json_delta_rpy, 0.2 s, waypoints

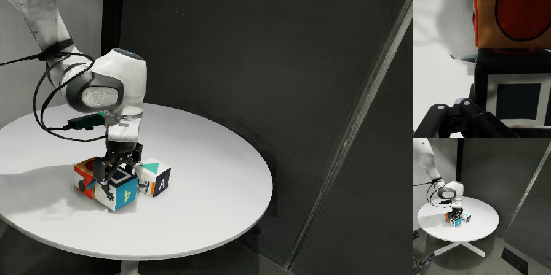R 552 -15 65, 0 2 -100, 100 3 0, 71. Camera 97 -468 534, 82 40 -42, 51 -83 20

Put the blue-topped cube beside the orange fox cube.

{"arm": {"position": {"x": 0.7, "y": -5.2, "z": -4.1}, "rotation": {"roll": -0.9, "pitch": 0.1, "yaw": -0.9}, "grip": 0.37}}
